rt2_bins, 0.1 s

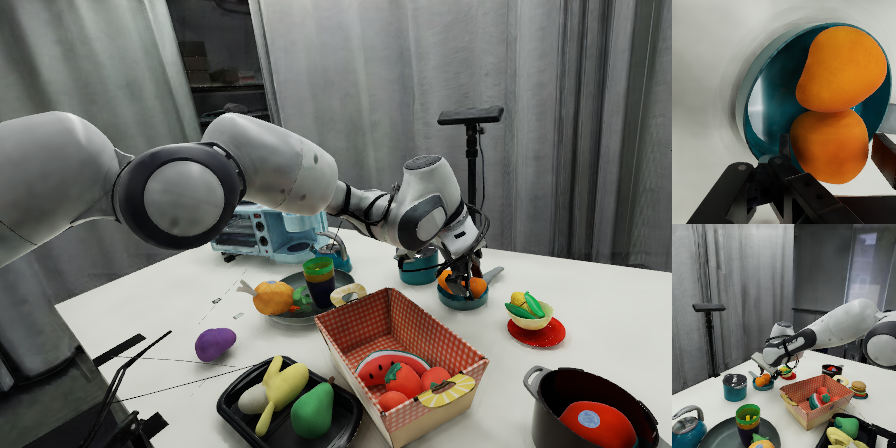R 853 -188 39, 37 -8 -93, 93 5 36, 63. Camera 186 -465 464, 66 68 -31, 67 -72 -16

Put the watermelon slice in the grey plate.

0 123 129 141 128 128 129 72
